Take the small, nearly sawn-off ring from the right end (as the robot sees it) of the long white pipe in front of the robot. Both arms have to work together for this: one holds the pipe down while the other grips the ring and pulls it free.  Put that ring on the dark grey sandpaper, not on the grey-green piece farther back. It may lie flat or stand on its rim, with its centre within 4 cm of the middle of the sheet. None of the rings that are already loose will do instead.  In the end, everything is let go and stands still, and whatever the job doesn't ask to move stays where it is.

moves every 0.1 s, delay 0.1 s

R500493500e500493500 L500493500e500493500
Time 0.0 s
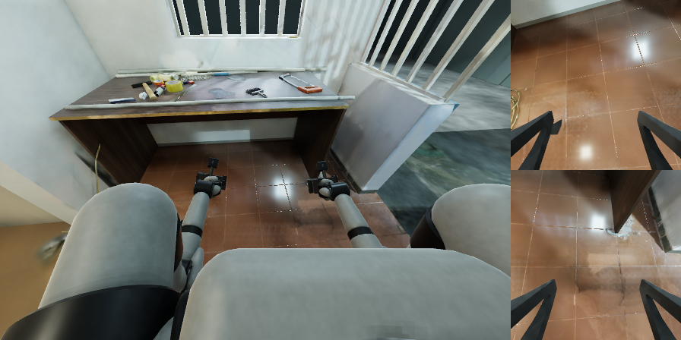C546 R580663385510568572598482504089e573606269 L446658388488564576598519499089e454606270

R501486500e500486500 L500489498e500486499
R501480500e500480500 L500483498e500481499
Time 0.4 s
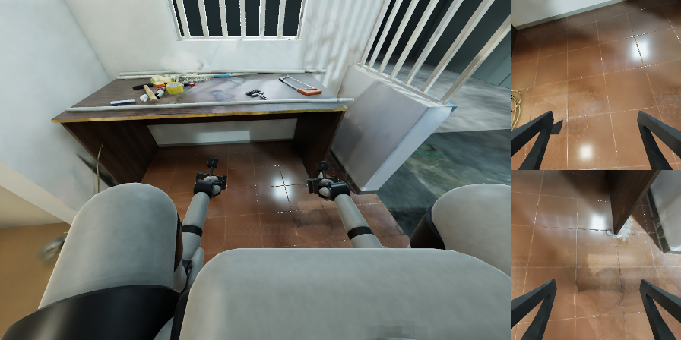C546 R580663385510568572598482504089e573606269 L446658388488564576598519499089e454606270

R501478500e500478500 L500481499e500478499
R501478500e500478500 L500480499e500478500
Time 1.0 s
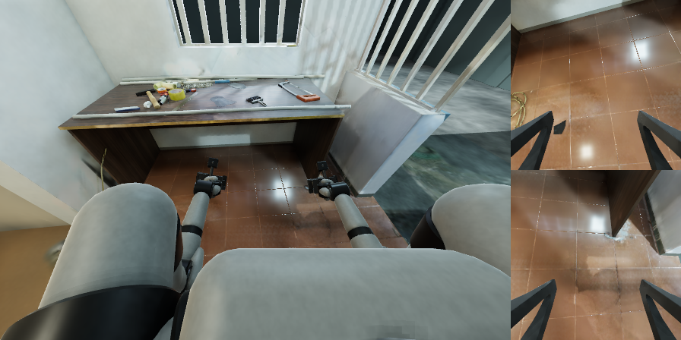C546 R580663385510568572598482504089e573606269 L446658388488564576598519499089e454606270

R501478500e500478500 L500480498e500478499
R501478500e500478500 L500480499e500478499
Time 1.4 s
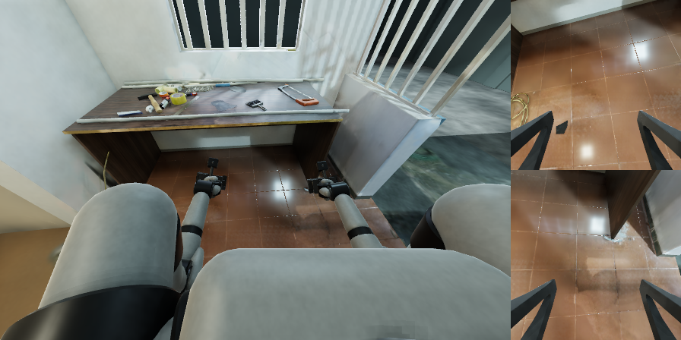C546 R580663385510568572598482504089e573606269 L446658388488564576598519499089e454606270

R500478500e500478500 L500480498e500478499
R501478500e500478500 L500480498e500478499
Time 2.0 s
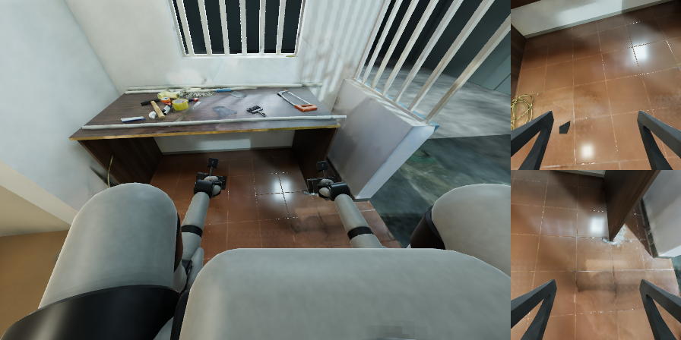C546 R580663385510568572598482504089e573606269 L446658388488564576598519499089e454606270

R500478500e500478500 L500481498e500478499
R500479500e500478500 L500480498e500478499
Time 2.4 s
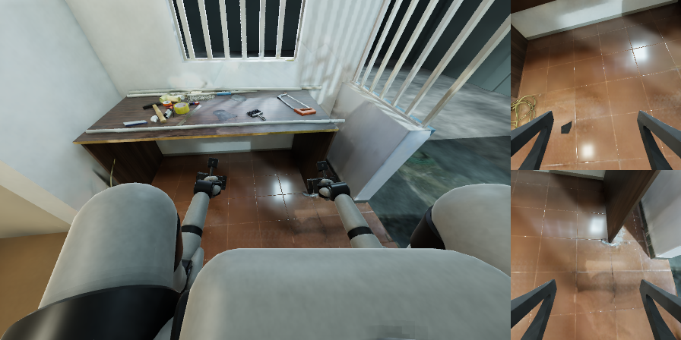C546 R580663385510568572598482504089e573606269 L446658388488564576598519499089e454606270

R500478500e500478500 L500480498e500478499
R500478500e500478500 L500480499e500478499
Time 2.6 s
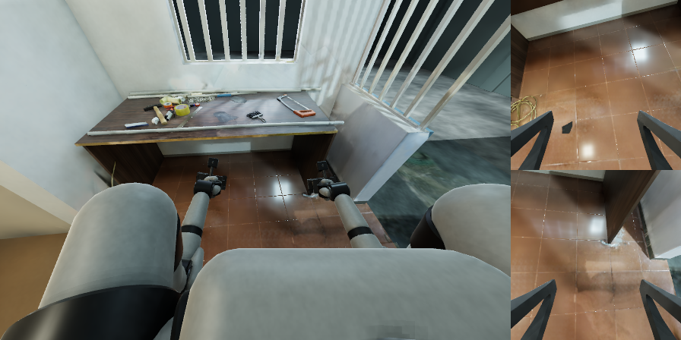C546 R580663385510568572598482504089e573607269 L446658388488564576598519499089e454606270

R500478500e500478500 L500481498e500478499
R500478500e500478500 L500480498e500478499
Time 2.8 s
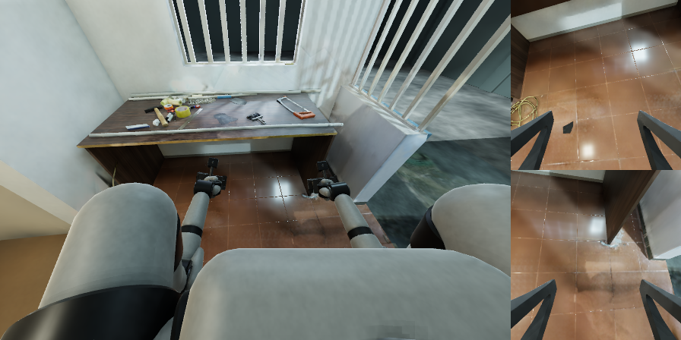C546 R580663385510568572598482504089e573606269 L446658388488564576598519499089e454606270

R500478500e500478500 L501480498e500478499
R500478500e500478500 L500480499e500478499
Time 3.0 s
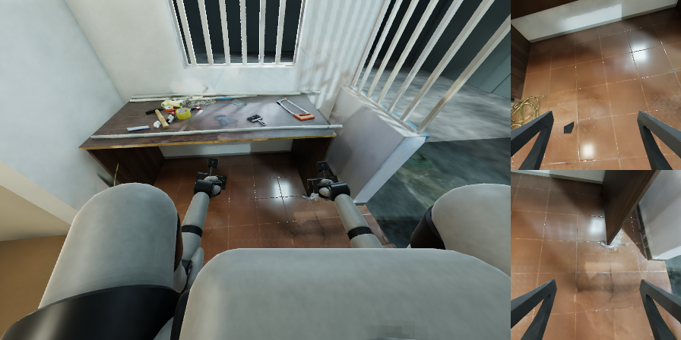C546 R580663385510568572598482504089e573607269 L446658388488564576598519499089e454606270

R500484500e500484500 L500486499e500484499
R500491500e500491500 L500493498e500491499
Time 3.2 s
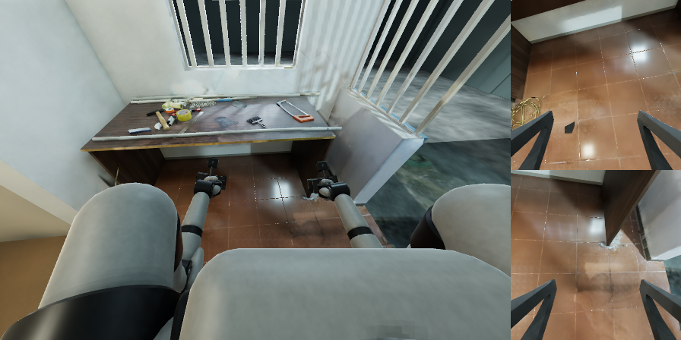C546 R580663385510568572598482504089e573607269 L446658388488564576598519499089e454607270

R500497499e500496500 Le500497499
Re500498500 L500502498e500498499
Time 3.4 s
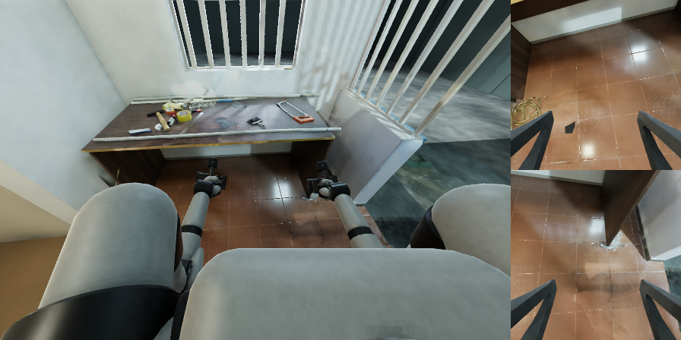C546 R580663385510568572598482504089e573607269 L446658388488564576598519499089e454606270

Re500498500 Le500498500
Re500498500 L500501498e500498499
hold
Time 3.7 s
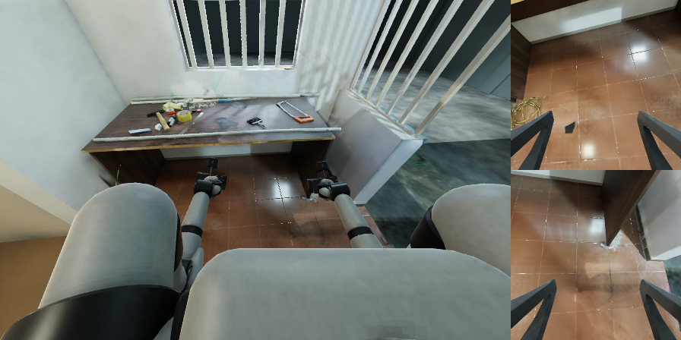C546 R580663385510568572598482504089e573606269 L446658388488564576598519499089e454606270

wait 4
R506495495498493497500 L508496497497507501500
R512490490496485494500 L515493495495514502500
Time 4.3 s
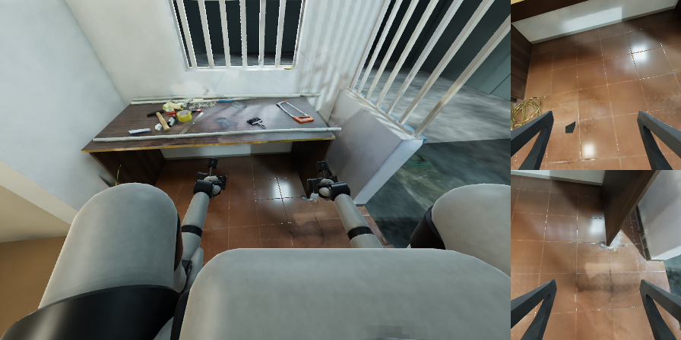C546 R580662385509569572598481507089e576606268 L446659387489566575598520497089e453606270

R517488487494481492494 L520490494494518503500
R517489486494482492494 L518489495494518503500
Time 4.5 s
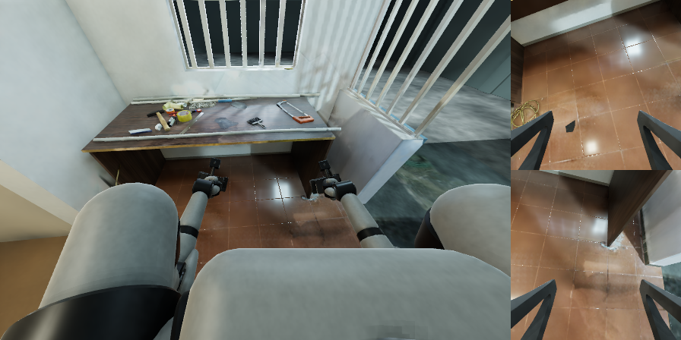C546 R583660382503571570595477520087e582603266 L450658386498569572596521483089e449604269

R515489487494482492493 L518486496495518503493
R516487488494481492500 L517486496495518504494
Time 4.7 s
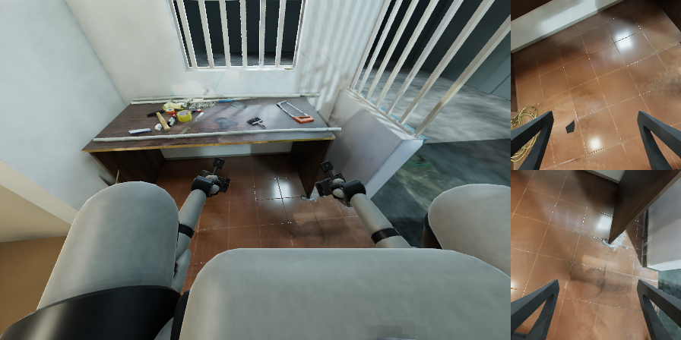C546 R586658379497574567591474532082e590600265 L454656385505572569593521471086e444602269

R516487488494481492494 L518488495495518504494
R517485489495481492500 L518488495494518503500
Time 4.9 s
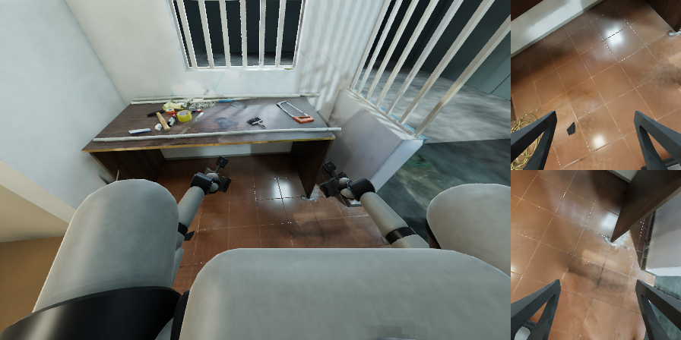C546 R589656376493578562585472545078e597595263 L459654383513575565588521458082e440599270

R515485489496481492494 L516487495494517504500
R515486488495481492500 L516486496495517504500
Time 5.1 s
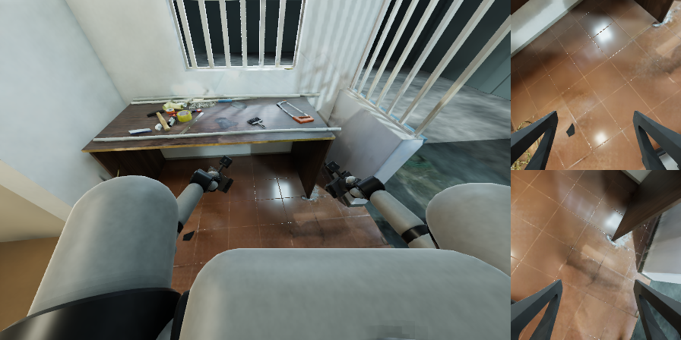C546 R592653374489580559577469556075e603589263 L462653381519578559582520447080e436595272

R515487488495481492495 L516486496495518504495
R515486489495481492500 L515487496495518504495
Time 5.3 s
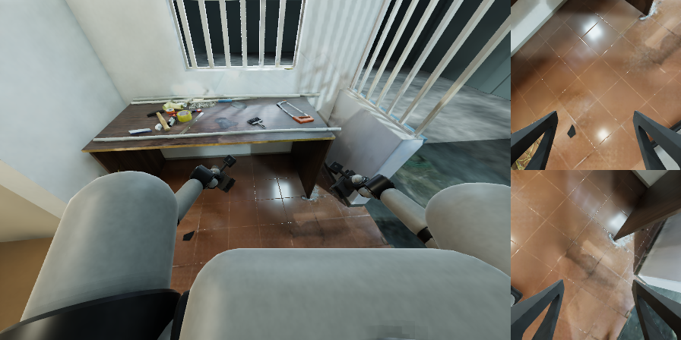C546 R595651371485583554567468567071e608584262 L466651380525581553575519436078e433591274

R516485488495481491494 L515486497496518505495
R515486487495481492500 L515486498496518504500
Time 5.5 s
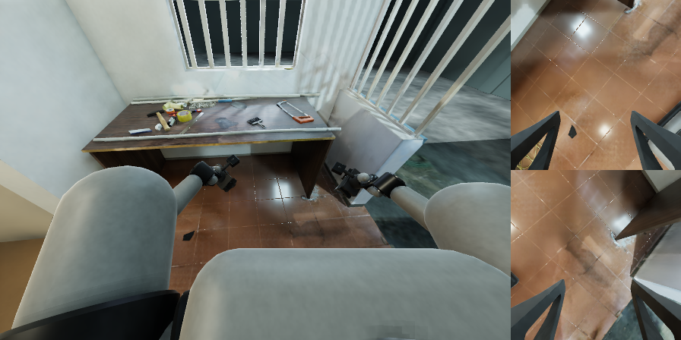C546 R598648369483585549556467576068e612578261 L470649379529584546566518427074e431587277

R515486487495481492494 L515487497495518504500
R516487488494481492500 L514487497495517505500
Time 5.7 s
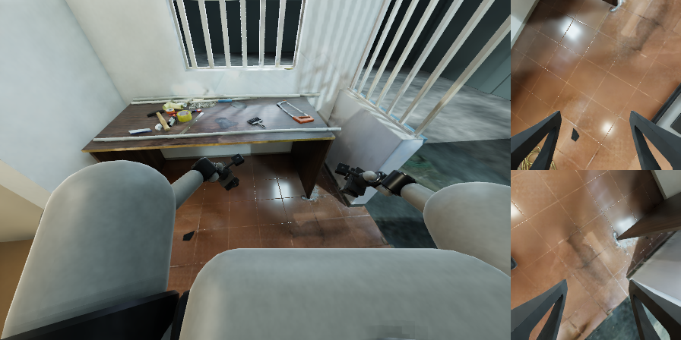C546 R600646366481588544544468584064e615572261 L475647377533586539555516418073e429583280

R517486488494481492494 L514488496495517504495
R518487488495482492500 L516487497495518504495
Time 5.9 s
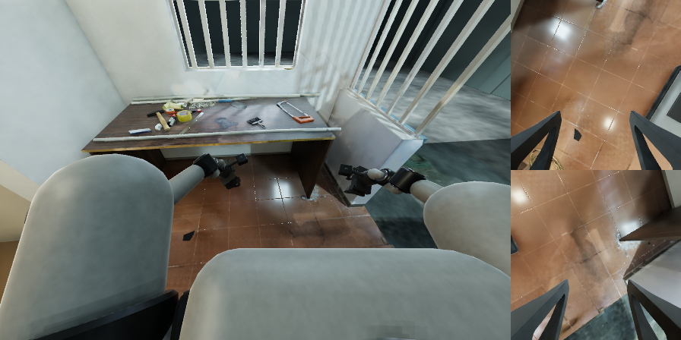C546 R602643364479590538530469590060e617567261 L479645376536588531545513412070e429579283

R520489486494482491495 L514488497495518504495
R519488486494482491500 L515488497496518504500
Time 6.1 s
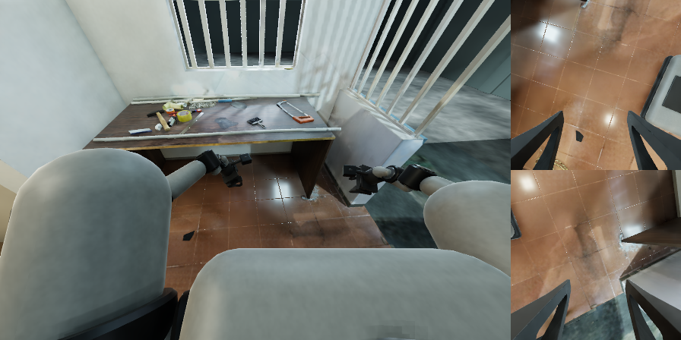C546 R605641361480593532517471594057e618563261 L481643374537590522533510406067e429575286

R513491493496489495500 L510491500498511503500
R507497497498497498500 L511492499498510502500
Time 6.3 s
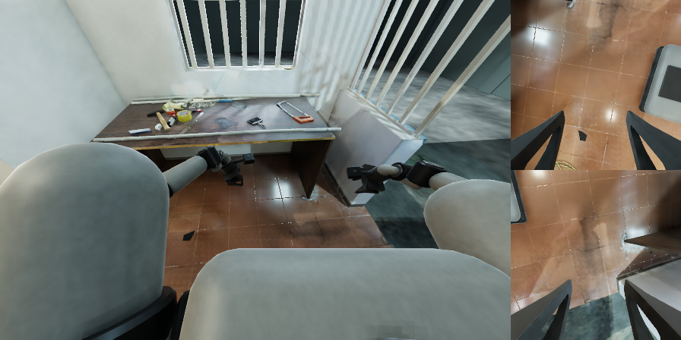C546 R608639360481594528507473596056e619560262 L483642374537591517525508403065e429573288

R503500499 L512493497497511502500
L513493497497511502500
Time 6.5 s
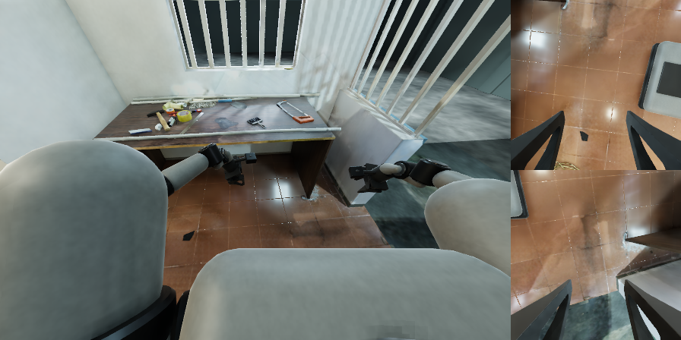C546 R609638360481594528507473596056e619560262 L485641372537592512518506402065e430571289

L509493501499507502500
L506495500499506502495
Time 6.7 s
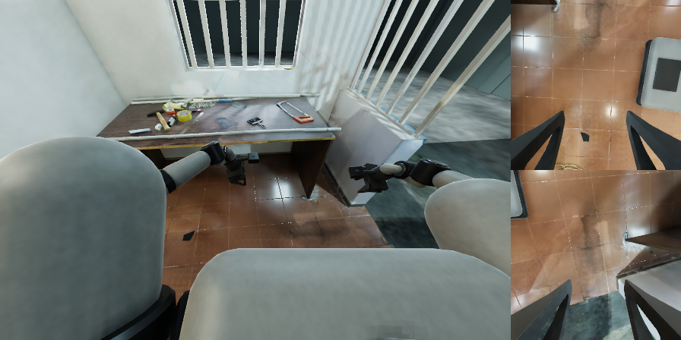C546 R609638360481594528507473596056e619560262 L487640372537592509513505401065e431570290

L506497498498507502495
L508496498498508501500
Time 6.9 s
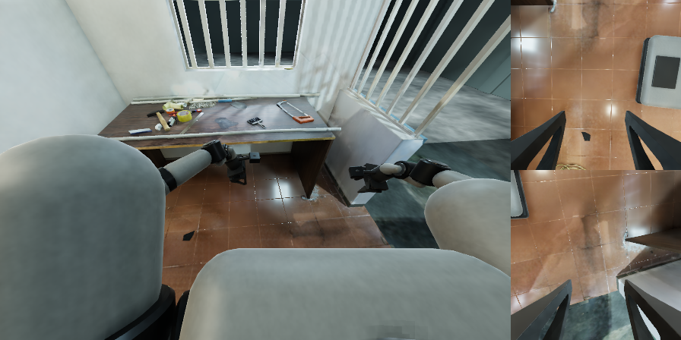C546 R609639360481594527507474596056e619560262 L488640372536593506509503400060e431569291

L508494500499507501500
L508495499499507502500
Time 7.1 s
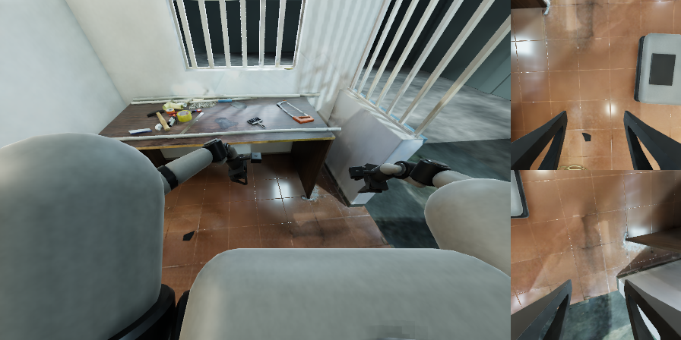C546 R609639360482594527507474596056e619560262 L489639371537593504505502400060e432569292

L507496499499506502500
L504497500499504501500
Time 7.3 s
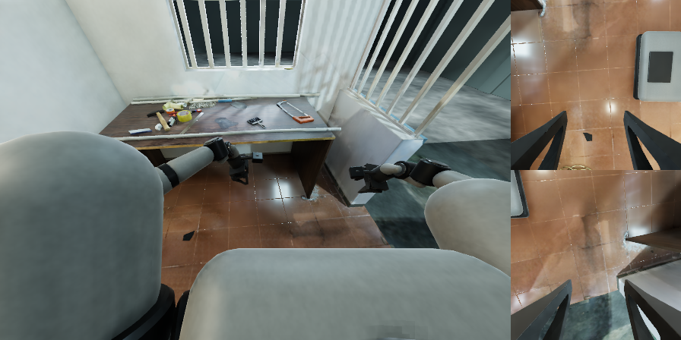C546 R609639360482594527507474596056e619560262 L491638371536593501501501400060e432568293

L501498501
hold
